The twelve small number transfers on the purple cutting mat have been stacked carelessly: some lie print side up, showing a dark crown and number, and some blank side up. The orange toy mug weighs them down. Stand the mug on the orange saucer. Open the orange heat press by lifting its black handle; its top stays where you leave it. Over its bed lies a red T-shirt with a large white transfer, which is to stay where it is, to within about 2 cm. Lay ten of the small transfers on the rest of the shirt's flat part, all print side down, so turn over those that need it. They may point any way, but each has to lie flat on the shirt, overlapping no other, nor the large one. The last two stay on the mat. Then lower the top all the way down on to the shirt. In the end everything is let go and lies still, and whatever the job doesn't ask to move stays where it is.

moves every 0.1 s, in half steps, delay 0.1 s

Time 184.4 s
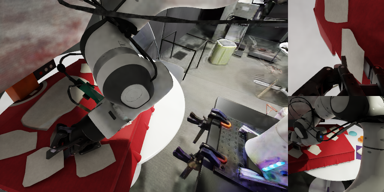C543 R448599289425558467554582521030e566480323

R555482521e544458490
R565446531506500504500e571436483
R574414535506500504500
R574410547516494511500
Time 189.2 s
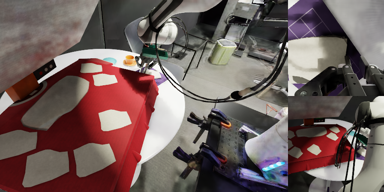C543 R506625432483598497403482485016e572494354

R500500498500500498488
hold
hold
hold
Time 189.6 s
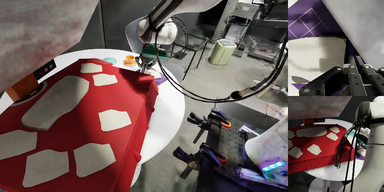C543 R506625432483598497403482485004e572494354

R500504498
R500508498
R500510498
R500510500
R502506502
R502502504
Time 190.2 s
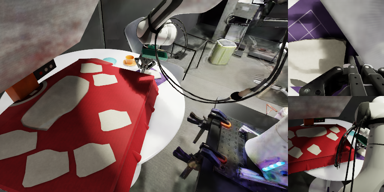C543 R506626431483598496403483484004e572494354

R500500504
R500498504
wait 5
R502502500
hold
hold
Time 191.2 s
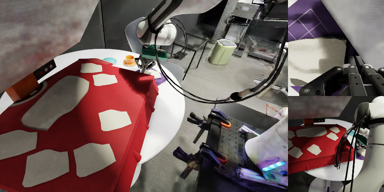C543 R506626432483599497403483485004e571495354

hold
hold
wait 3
R500500500500500500540
R500500500500500500540
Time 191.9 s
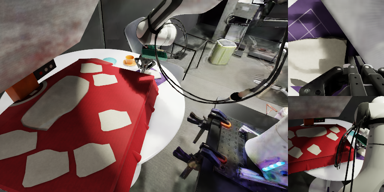C543 R506626432483599497403483485011e571495354

R500500500500500500540
R500500500500500500540
R500500500500500500540
R500500500500500500534
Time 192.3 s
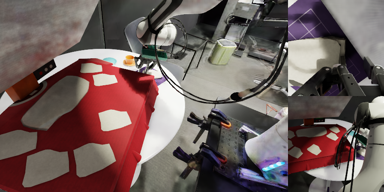C543 R506626432483599497403483485046e571495354

R500500500500500500525
R500500500500500500516
R500500500500500500508
hold
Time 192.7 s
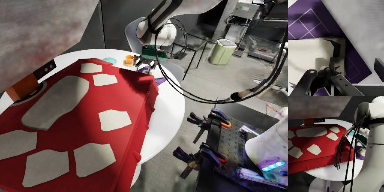C543 R506626432484599497403483485067e571495354

hold
R504490500500496500500
R508480500502492500500
R522480501504472498500
R538480502504450498500
R562484503506422496506
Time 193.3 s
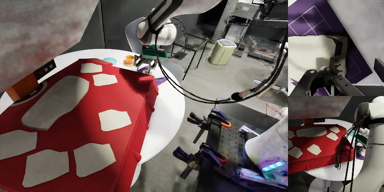C543 R507626433485599498404485475067e572494355

R582486500504404494506
R596488494504390494508
R601488489502384494500
R601486485502380492507
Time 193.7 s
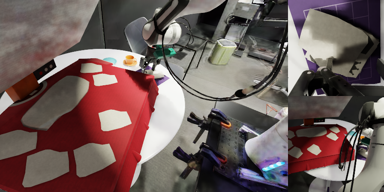C543 R521627438492600498433494426076e577493358

R599484482502378492500
R595484482502382492507
R591484482504384494500
R575484483504400496500
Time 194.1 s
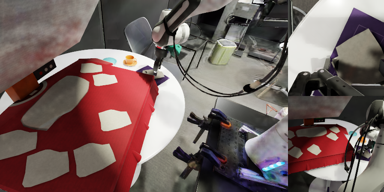C543 R533628439499600499479498402083e583490360

R561484483504416498500
R537496482502444500500
R521506481500466502500
R509510482498480504500
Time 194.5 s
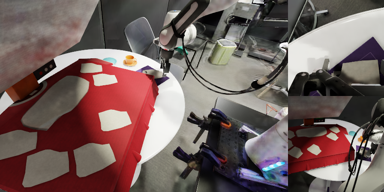C543 R540629438502600501510500401083e586488361

R505510484498488504500
R504506490500492504500
R504502494500494504500
R504500494500494504500
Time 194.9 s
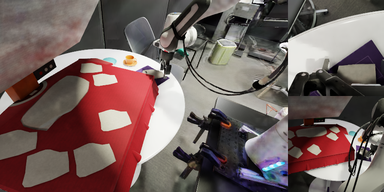C543 R540630437502600501513500401083e586489361

R504498494498494504500
R502498496498494504500
R502498496498494502500
R504496496
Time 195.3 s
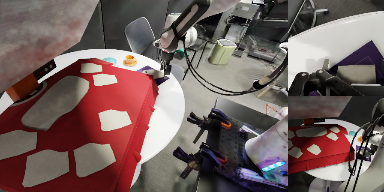C543 R540631437501600500515500401083e587489361

R502496496
R500496496
R500496496
R500496496
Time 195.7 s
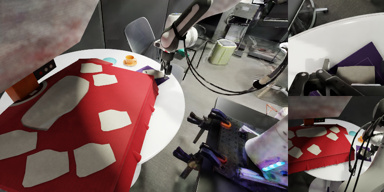C543 R541631437501600500516500401083e587488361

R500496498
R502496498
R502494498
R502494498
R500492498
R500494498
hold
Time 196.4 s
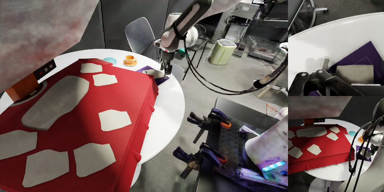C543 R541630437500600500516500401083e587488361

R500500498500500500470
R500502498500500500470
R500502500500500500472
R500502500500500500482
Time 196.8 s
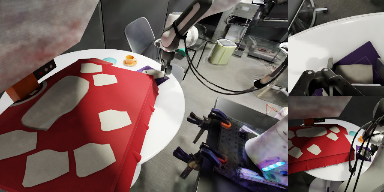C543 R541630436500600500516500401063e588488361

R498500502500500500491
R498500502500500500492
R498498502500500500492
R498494500
R498486502
R498480500
R500462500
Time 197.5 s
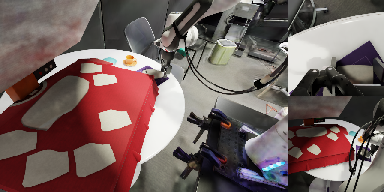C543 R540629437500600500516500401062e588487360

R500450496
R502414494
R504382490
R505358486
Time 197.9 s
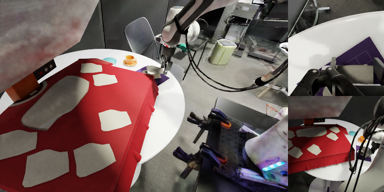C543 R540620438500600501516502401062e590482357

R505348480
R492378456
R481414431496496498490
R459460392496494498490
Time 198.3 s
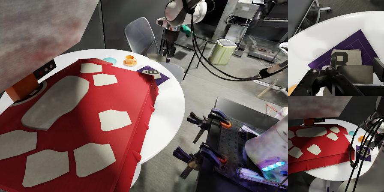C543 R537598434499600502518502402062e594473347

R440488361496492498490
R429502343496492498490
R423502338500494498490
R423500342502494498490
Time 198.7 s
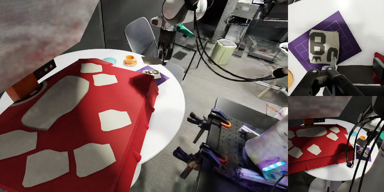C543 R527598414500600499524499403062e594469340

R427496349504494498490
R427494353504492500490
R427494355504492500490
R432496365504494500490
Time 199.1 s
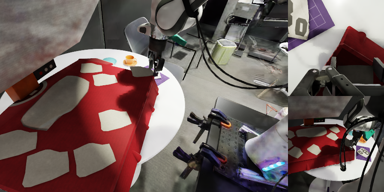C543 R513599386500600498531498405062e592466331

R434496375504494500490
R450510410
R463524438
R481532475
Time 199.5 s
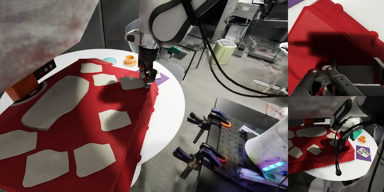C543 R505599371500600499535499406062e591465327

R488538495
R490536508
R490534510
R487526511
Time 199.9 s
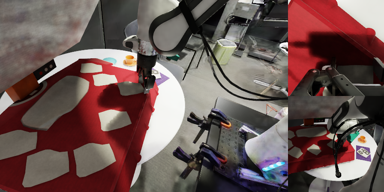C543 R506603369500600499535499406062e589466327

R487520511
R487514511
R489510512
R489508512
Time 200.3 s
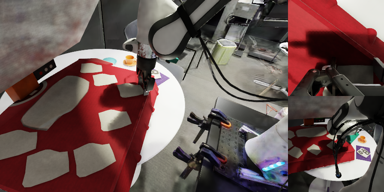C543 R506605369500600499535499406062e588467328

R489508512
R490508510
R490506508
R490504506
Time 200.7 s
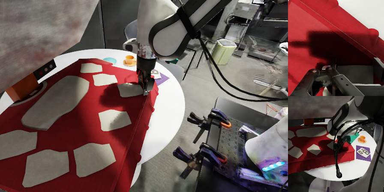C543 R505606370500600500533500406062e588467328

R492502504
R494500502
hold
hold
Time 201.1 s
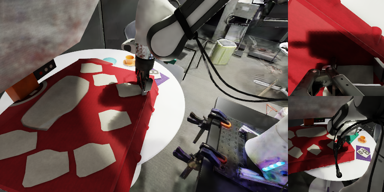C543 R504606370500600500533500406062e587468329

R504498498
R504498498
R504498498
R504498498
R504498498
R504498498
R504498498
R504498498500498498517
R504498498500498498517
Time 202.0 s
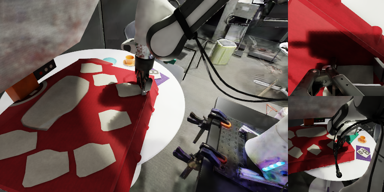C543 R504606370500600500533500406062e587468329

R504496498500498498517
R504494498500500500508
R506474502
R508454504
